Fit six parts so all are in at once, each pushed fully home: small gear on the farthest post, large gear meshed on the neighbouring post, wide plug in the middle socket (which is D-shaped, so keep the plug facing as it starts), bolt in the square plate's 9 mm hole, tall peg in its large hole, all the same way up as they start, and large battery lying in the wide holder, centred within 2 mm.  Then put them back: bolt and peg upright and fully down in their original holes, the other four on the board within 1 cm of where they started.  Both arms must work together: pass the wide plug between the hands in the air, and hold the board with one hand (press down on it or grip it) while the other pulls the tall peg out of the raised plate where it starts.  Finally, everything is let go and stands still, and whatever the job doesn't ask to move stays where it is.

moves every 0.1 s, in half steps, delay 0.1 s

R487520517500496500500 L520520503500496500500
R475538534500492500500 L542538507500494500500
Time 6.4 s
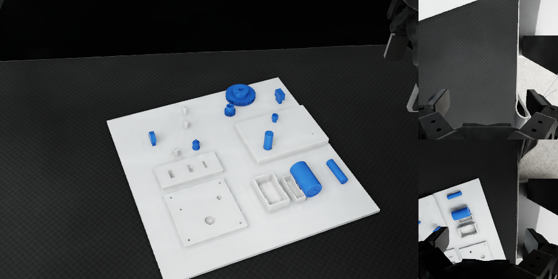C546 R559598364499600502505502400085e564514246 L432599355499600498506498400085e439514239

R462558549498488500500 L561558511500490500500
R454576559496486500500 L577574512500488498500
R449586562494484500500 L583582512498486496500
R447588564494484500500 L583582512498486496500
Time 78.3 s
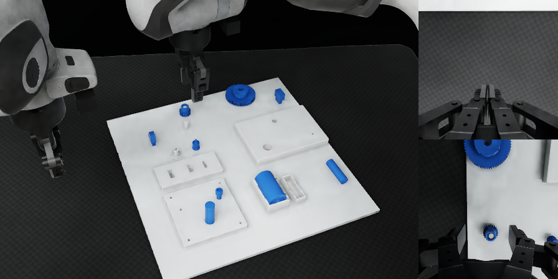C546 R494661437502600501538500407050e537540345 L442652377501600500536500407001e438508294

R578518528
R564520523
R553522522
R531518514
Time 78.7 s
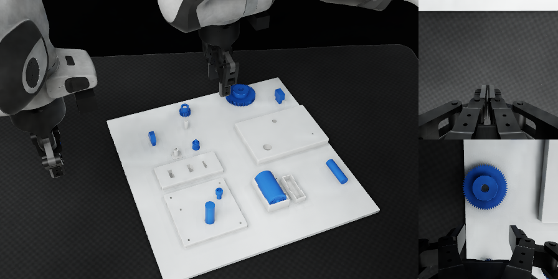C546 R507662442503600500537499407050e542541346 L442652377501600500536500407001e438508294

R523518516500498506500
R521516518500498506500
R515514515500498506500
R517514517500498506500
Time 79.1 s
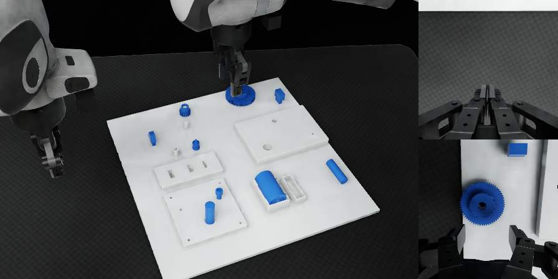C546 R512663443503600500537499407050e543541347 L442652377501600500536500407001e438508294

R515516517500500506500
R513514517500500506500
R513516517500500506500
R513514517500498506500
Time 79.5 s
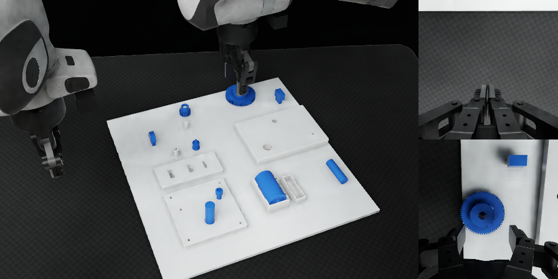C546 R515663444503600500537499407050e545542348 L442652377501600500536500407001e438508294

R509514515500498506500
R509514515500500506500
R509514515500500506500
R507514513500500506500
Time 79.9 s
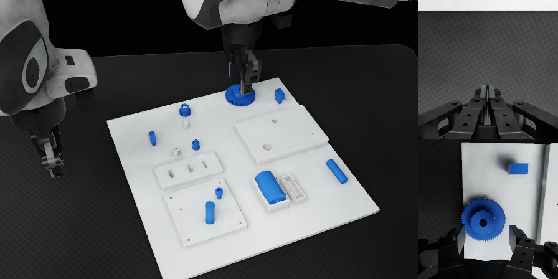C546 R516664445503600500538499407050e545542348 L442652377501600500536500407001e438508294

R503512510500500506500
R499512510500500506500
R497512508500498506500
R497512508500498506500
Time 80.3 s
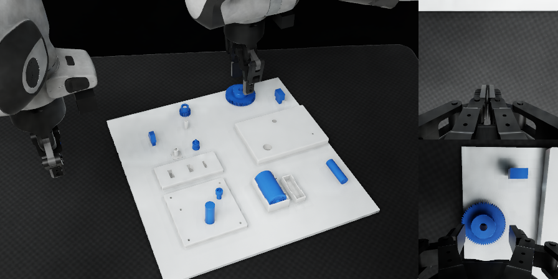C546 R518664446503600500537499407050e546542349 L442652377501600500536500407001e438508294

R497512508500498506500
R497510508
R497508508
R498504506
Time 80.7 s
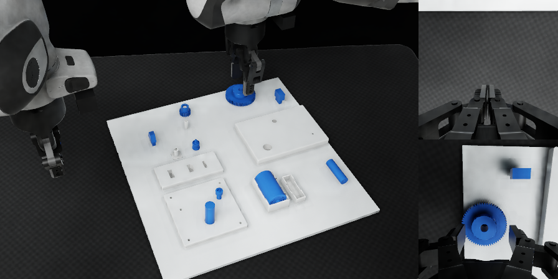C546 R518665446501600499538499408050e546543349 L442652377501600500536500407001e438508294

R496500504
R494498502
R494498500
hold
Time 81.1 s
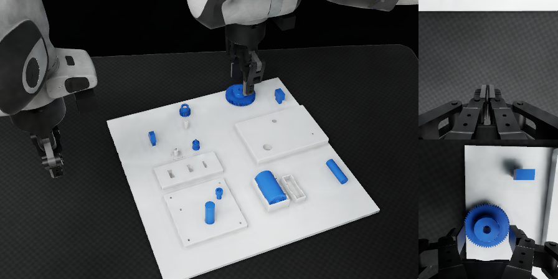C546 R517666447501600499538499408050e546544350 L442652377501600500536500407001e438508294

hold
hold
R502500498
R502500496
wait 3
R502506496
R502512496
R502512498
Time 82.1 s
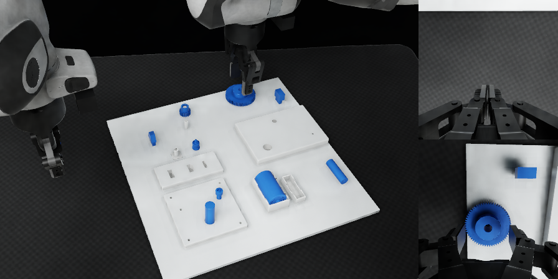C546 R517666447500600500538500408050e546544350 L442652377501600500536500407001e438508294

R502516498
R502518500
R502518500
R502518500
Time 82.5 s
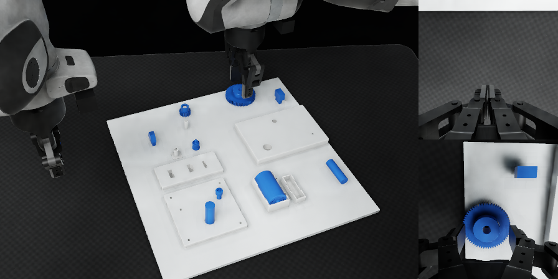C546 R517668447500600500538500408050e546545350 L442652377501600500536500407001e438508294

R502514502
R502508502
R502504502
hold
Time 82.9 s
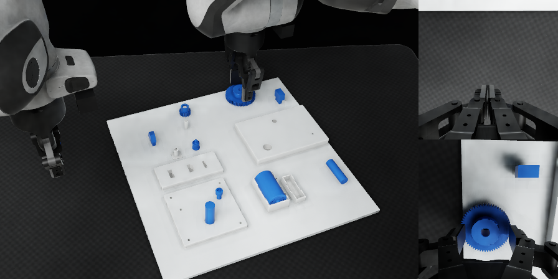C546 R517669447500600500538500408050e546546351 L442652377501600500536500407001e438508294

hold
R502500502500502500460
R502500502500502500460
R500500502500502500460
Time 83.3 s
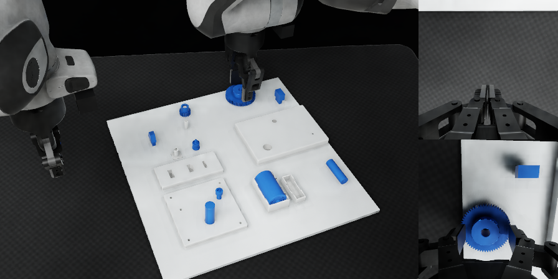C546 R517669447500600500538500408042e546546351 L442652377501600500536500407001e438508294

R500500502500500500466
R500502502500500500469
R500502502500500500469
R500502502500500500469
